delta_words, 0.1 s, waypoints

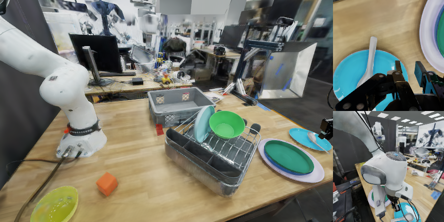R 751 428 458, -12 99 0, -99 -12 2, 26. Camera 536, 1 55 84, 100 -2 0

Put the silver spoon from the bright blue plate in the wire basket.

R right 39 down 19 away 26 cw 5 tipright 4 open 7
